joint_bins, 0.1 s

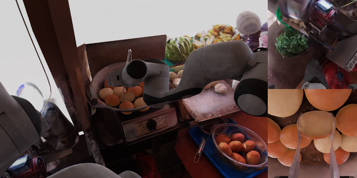R joints 52 26 -14 -103 -48 153 -55, 583 139 272, 67 0 -75, 0 100 0, 49. L joints 32 -59 15 -153 13 95 35, 154 512 408, 0 -1 -100, 75 -66 0, 78. Camera -242 279 983, 72 -15 -67, -20 -98 0

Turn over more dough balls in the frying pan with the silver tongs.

128 128 128 128 128 128 128 145 128 128 128 128 128 128 128 255
